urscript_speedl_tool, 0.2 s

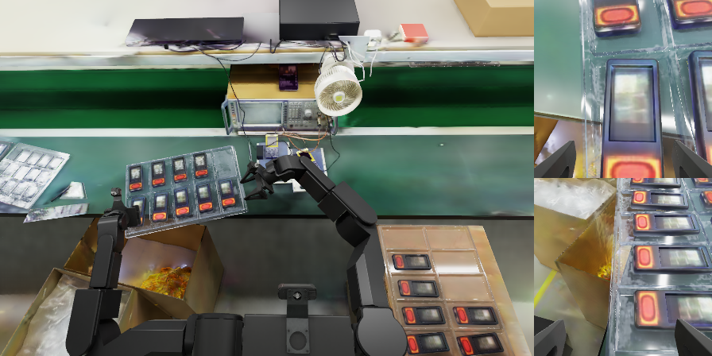R -102 971 613, -85 48 -22, -24 1 97, 70. L -526 1033 563, -11 73 67, 99 3 13, 62. Camera 1860, -2 83 56, 100 3 0

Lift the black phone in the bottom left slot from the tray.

speedl(in_tool([-0.002, -0.002, 0.005, -0.01, 0.00, -0.02]), a=5) # right
rq_move(77) # right
speedl(in_tool([-0.001, 0.004, 0.049, 0.03, -0.07, -0.07]), a=5) # left
rq_move(95) # left
